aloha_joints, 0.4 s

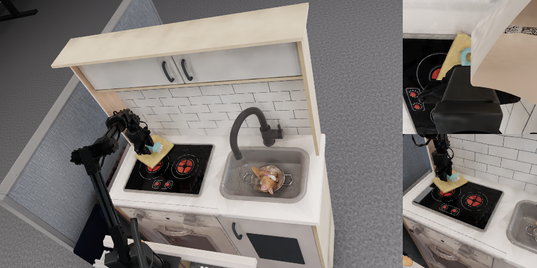R joints 23 41 -17 4 67 -73, 389 161 32, -2 0 -100, 100 4 -2, 23. Camera -195 -506 853, 56 42 -71, 27 -91 -33
[0.400, 0.723, -0.292, 0.073, 1.177, -1.266, 0.44]

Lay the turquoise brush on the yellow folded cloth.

[0.395, 0.752, -0.317, 0.091, 1.176, -1.259, 0.00]
